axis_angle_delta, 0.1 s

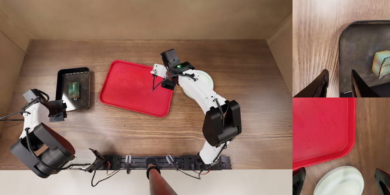R 433 -103 118, 45 -5 -89, 86 -27 44, 92. L 251 453 60, 25 4 -97, 96 13 25, 30. Camera 29 20 866, 35 0 -94, 0 -100 0

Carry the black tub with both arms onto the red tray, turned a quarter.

right position: 1.4 3.9 -0.4; rotation: 0.95 -0.06 -0.30 6.2; gripper: 8.6
left position: 0.2 -0.3 -2.2; rotation: -0.64 0.77 -0.01 2.0; gripper: 3.0
